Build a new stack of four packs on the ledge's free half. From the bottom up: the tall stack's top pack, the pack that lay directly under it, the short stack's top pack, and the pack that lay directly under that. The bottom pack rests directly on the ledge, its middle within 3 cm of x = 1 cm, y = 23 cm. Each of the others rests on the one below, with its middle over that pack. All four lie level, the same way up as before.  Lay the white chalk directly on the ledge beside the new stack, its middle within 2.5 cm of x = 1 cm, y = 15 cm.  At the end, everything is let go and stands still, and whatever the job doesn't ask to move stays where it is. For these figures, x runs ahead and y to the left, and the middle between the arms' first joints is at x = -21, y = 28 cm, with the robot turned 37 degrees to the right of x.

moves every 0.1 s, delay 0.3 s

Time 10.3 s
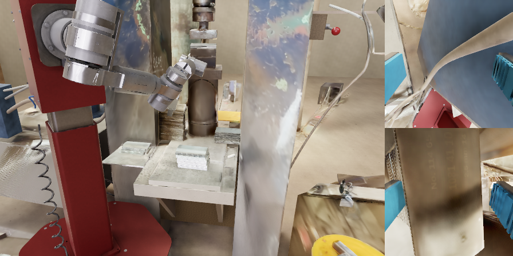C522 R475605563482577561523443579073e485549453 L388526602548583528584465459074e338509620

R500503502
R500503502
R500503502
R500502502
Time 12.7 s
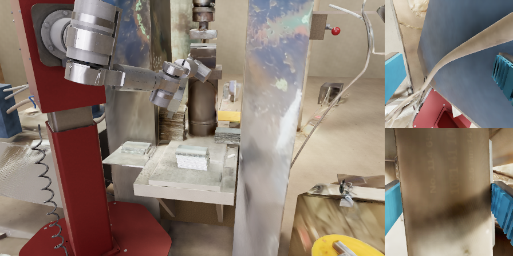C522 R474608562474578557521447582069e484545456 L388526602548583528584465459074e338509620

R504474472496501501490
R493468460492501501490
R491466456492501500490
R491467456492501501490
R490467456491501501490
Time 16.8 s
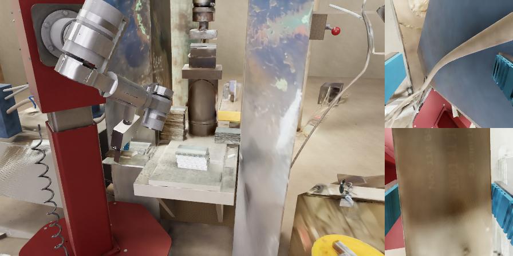C522 R423644520473594520529488595069e476560450 L388526602548583528584465459074e338509620

R500503500
R500503500
R500503500
R500500500
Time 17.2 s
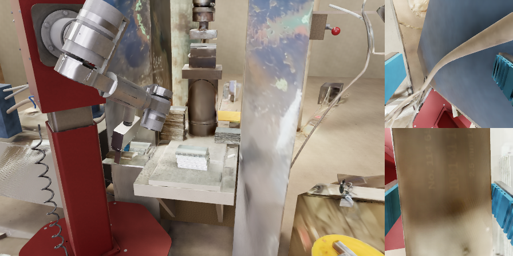C522 R423646520473594520529488595069e475561450 L388526602548583528584465459074e338509620

R500500500
hold
hold
R500500500500500500514
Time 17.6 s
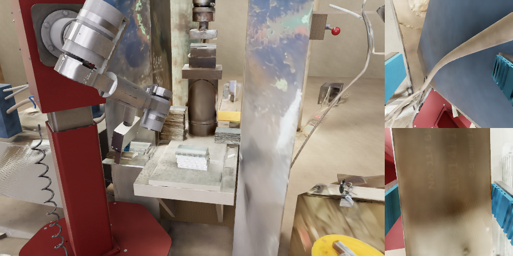C522 R423646520473594520528488595069e475561450 L388526602548583528584465459074e338509620

R500500500500500500506
hold
hold
hold
hold
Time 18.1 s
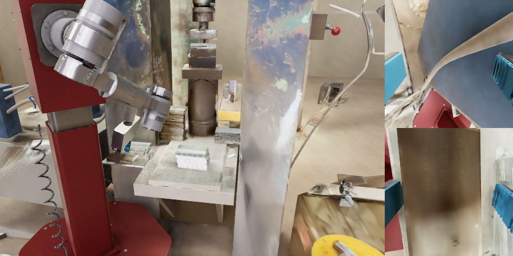C522 R423645521472594521529487595077e475561450 L388526602548583528584465459074e338509620

hold
R500488499
R500474498
R519468492505500499500
R538468486509500498500
R547468485510500497500e543502463
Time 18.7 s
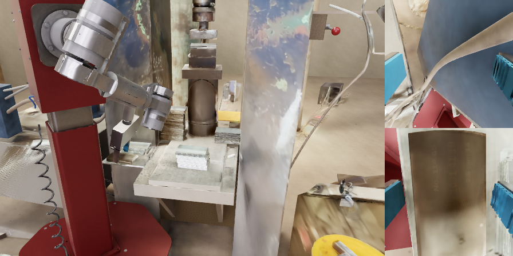C522 R422642520472594520528488595075e478560449 L388526602548583528584465459074e338509620

R545467485510500497500e535506459
R544469484510500497500
R544468484510500497500
R527481491505500498500
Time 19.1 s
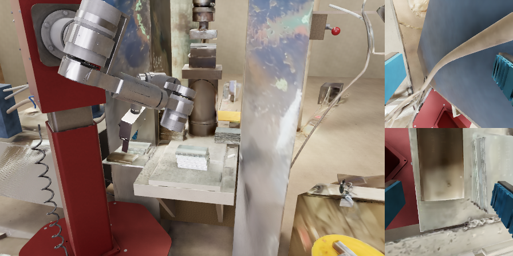C522 R436627515474591532528475593075e493557439 L388526602548583528584465459074e338509620

R509496498e500507492
Re495509497
hold
hold
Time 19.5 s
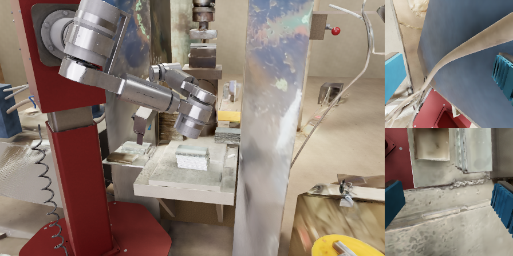C522 R450617510477588542527464590075e504557426 L388526602548583528584465459074e338509620

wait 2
R501500502e499501500
R504498511502500500500e498500503
R508495522503500500500e497497509
R511493532503499499500e495495515
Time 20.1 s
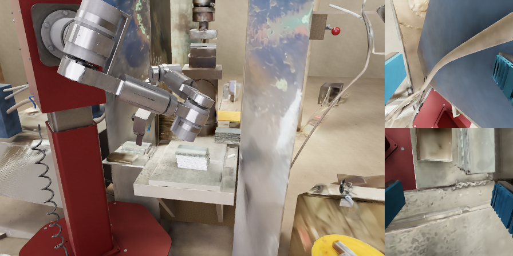C522 R450618510477588541526465590075e502559426 L388526602548583528584465459074e338509620

R514490540504499499500e493494519
R516487545506500500500e492493520
R518486547506500500500e491492521
R519485548506499499500e489491523
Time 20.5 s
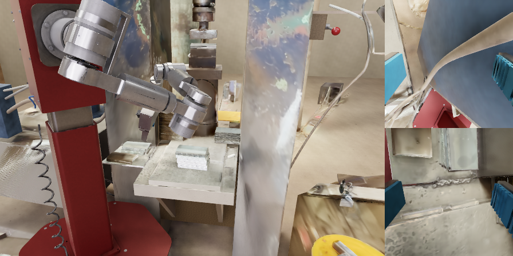C522 R454616520478587544525461589075e500557431 L388526602548583528584465459074e338509620

R520484547506500499500e488490523
R519484544506500499500e487490521
R518486539506500499500e487491519
R517488534506501499500e488491517
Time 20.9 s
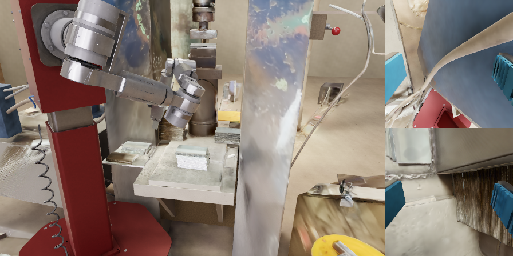C522 R463610540478583552524453585075e496554440 L388526602548583528584465459074e338509620

R515490528505501499500e489492515
R512493522503501499500e489493513
R508495515502500499500e491495510
R504497508e495497505
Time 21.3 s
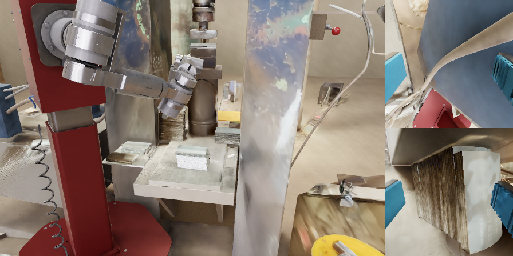C522 R471605556480579559523446581075e491550448 L388526602548583528584465459074e338509620

R501499503e499499502
hold
hold
hold
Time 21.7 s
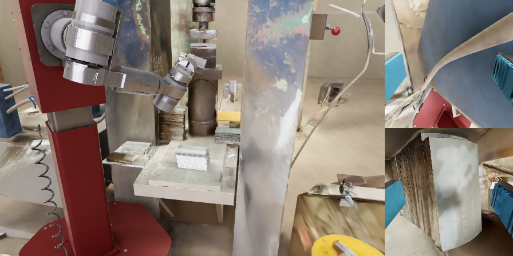C522 R474603561481577561523443579075e488548451 L388526602548583528584465459074e338509620

hold
R500504502
R501507503
R500508504
R500508503
R500507503500499500500
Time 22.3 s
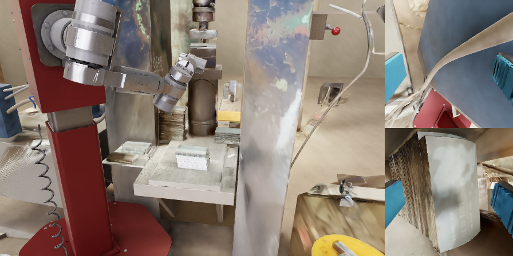C522 R475604562482577561523443579075e487548452 L388526602548583528584465459074e338509620

R500506503
R499505503
R500504502
R500504502
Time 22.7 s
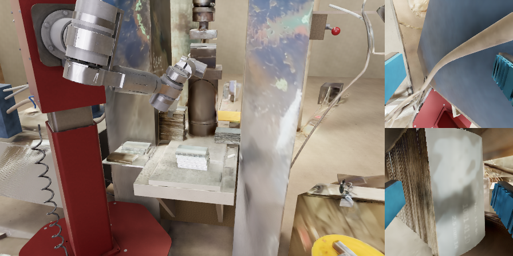C522 R475607564482577561522443579075e485548453 L388526602548583528584465459074e338509620

R500504502500499500500
R500504501
R500503501
R499503500
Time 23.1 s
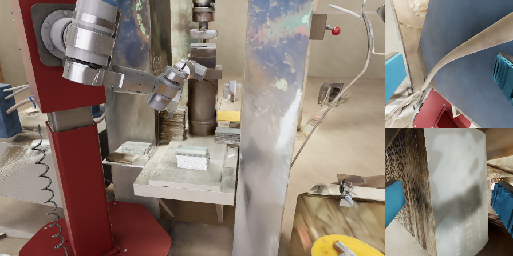C522 R475609565481577561521443579075e483548455 L388526602548583528584465459074e338509620

R499503499
R500503499
R500503499
R500503500
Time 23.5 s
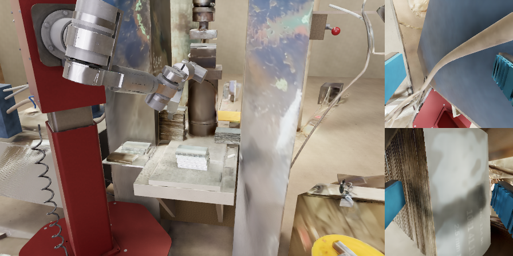C522 R475610565480577561521443579075e482548455 L388526602548583528584465459074e338509620

R500503500
R500503499
R500503499
R500504499
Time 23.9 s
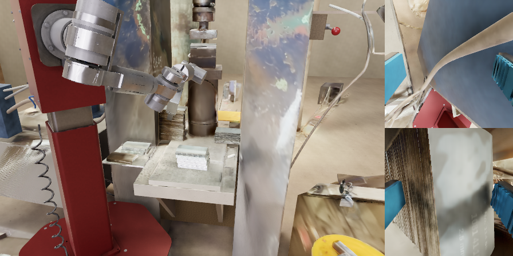C522 R475611565480577561521443579075e482549455 L388526602548583528584465459074e338509620

R499503499
R499502499
R500502499
R500501499
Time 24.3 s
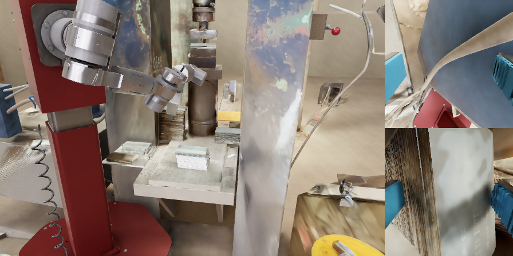C522 R475611565480576562522442578075e482549455 L388526602548583528584465459074e338509620

R500501499
R500502499
R500502499
R500501499
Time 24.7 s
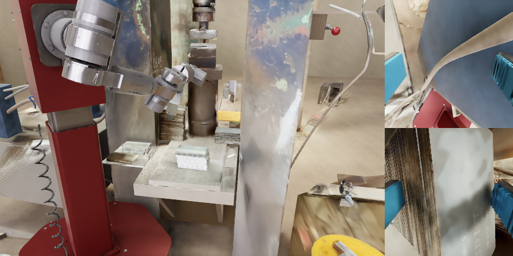C522 R475611565480576562521442578075e482549455 L388526602548583528584465459074e338509620

hold
R499502496501500500494
R499502494502500500494
R501502493502500500492
R500501494502500500493
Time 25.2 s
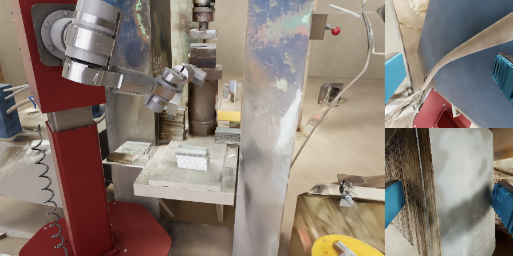C522 R474611565480576562521441578074e482550454 L388526602548583528584465459074e338509620

R500501493502500500491
R500501493502500499493
R501502493502501499492
R501502493502501500494
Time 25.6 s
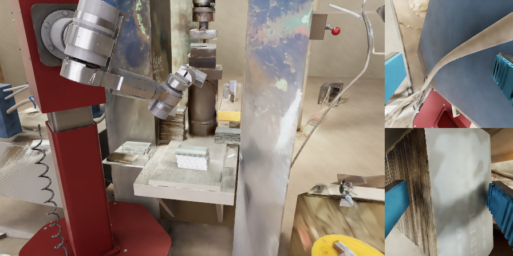C522 R474610564480573565521438576065e486553450 L388526602548583528584465459074e338509620

R500502495
R500503496500500500500
R501496500
R501490503
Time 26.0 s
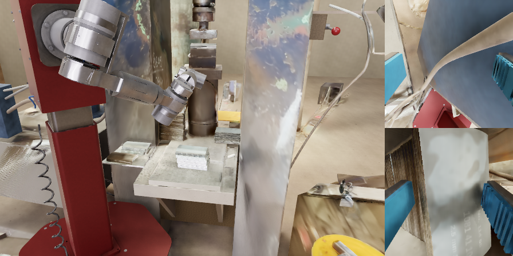C522 R473610561481571568520435573058e489556445 L388526602548583528584465459074e338509620

R501492505498500500509
R501495505496500501510
R499497504496500501511
R499498504497500500507
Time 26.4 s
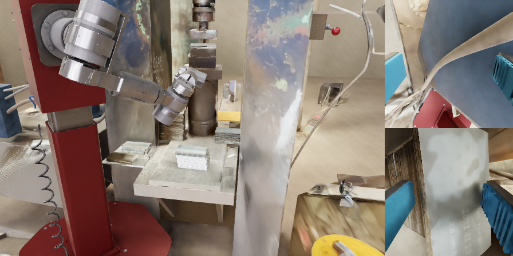C522 R474609561481572567521436574060e489555446 L388526602548583528584465459074e338509620

R499498504498500500500
R500498504498500501500
R500499503497500501500
R499499502
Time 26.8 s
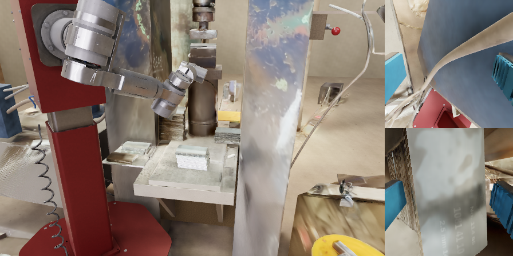C522 R475609562481575563521441578074e487551450 L388526602548583528584465459074e338509620

hold
hold
hold
hold
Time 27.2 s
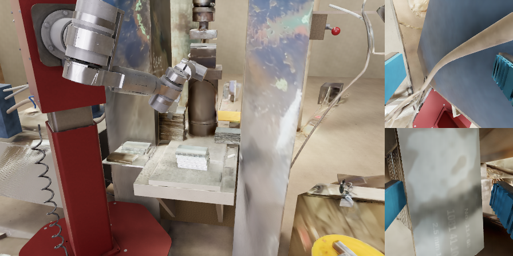C522 R475608563480577561522443579074e485549453 L388526602548583528584465459074e338509620

R500502501
R500504502
R500503502
R500503502
R500504502
R500503502
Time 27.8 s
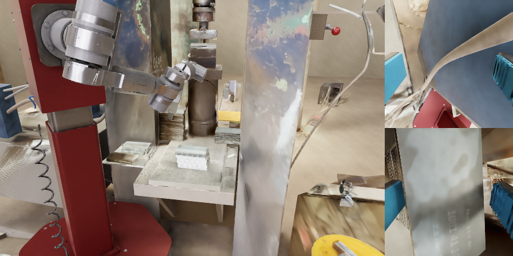C522 R475609564480577560521443580074e484549454 L388526602548583528584465459074e338509620

R500502502
R500503502
R500503502
R500502501
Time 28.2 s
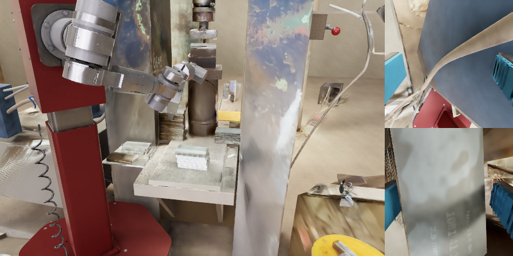C522 R475610565481577560521443579074e482548455 L388526602548583528584465459074e338509620

R500501499500499501500
R500501497499497501500
R500501496498497502500
R500500498
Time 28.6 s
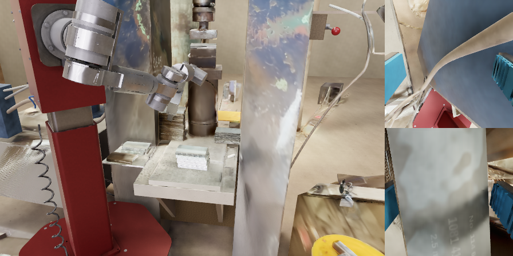C522 R475611565480577561522443579074e482548455 L388526602548583528584465459074e338509620

R500499498499499501495
R500500497499499501495
R501500497499498502500
R500500496499498502500
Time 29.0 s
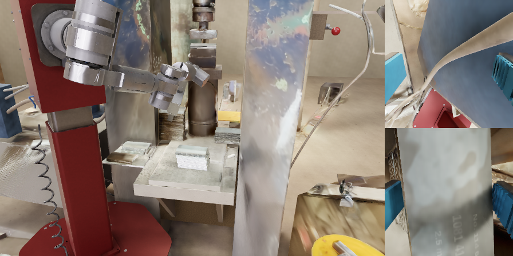C522 R475611564476577559520445581073e481546456 L388526602548583528584465459074e338509620

R500499498
R500500500499500500460
R500500500499500500460
R500499500500500500460
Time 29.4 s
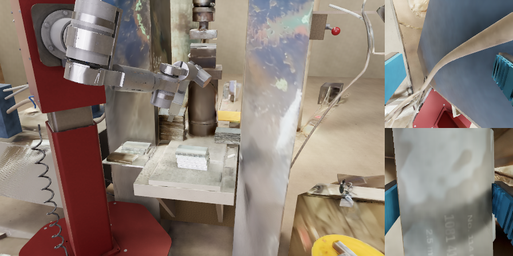C522 R475612562473578557519447582070e481545457 L388526602548583528584465459074e338509620

R500499500500500500460
R501500500500500500460
hold
hold
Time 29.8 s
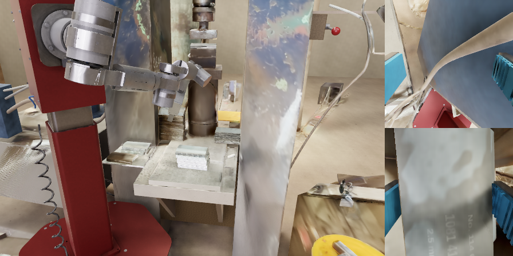C522 R474612562473578556519447583069e481545457 L388526602548583528584465459074e338509620

hold
hold
R505491494
R510482487
